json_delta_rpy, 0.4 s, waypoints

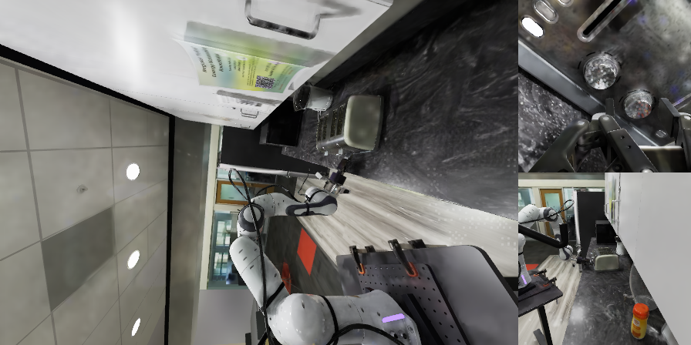R 641 -78 54, 66 -72 -22, -38 -56 73, 50. Camera 132 -601 631, 54 83 -15, 1 -18 -98

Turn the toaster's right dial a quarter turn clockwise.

{"arm": {"position": {"x": -2.7, "y": -0.3, "z": 2.0}, "rotation": {"roll": -0.1, "pitch": 0.0, "yaw": 0.0}}}
